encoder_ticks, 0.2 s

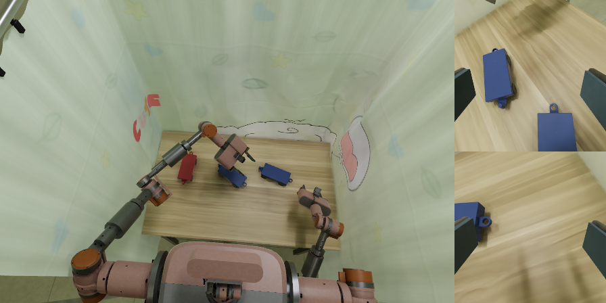R joints 93 -96 -77 -120 -5 79 8, 439 -387 145, 66 -14 -74, -35 -93 -14, 78. L joints -142 -101 137 -55 -75 80 84, 507 -65 231, -29 -69 -66, -82 54 -20, 78. Camera 24 -4 1399, 43 3 -90, 8 -100 1
3110,953,1168,685,1988,2948,2141,78,434,903,3611,1417,1192,2962,3004,78

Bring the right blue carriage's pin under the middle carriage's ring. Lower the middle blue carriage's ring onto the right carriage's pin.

3264,903,1155,786,1867,3094,2246,78,455,902,3700,1412,1253,2917,2958,78
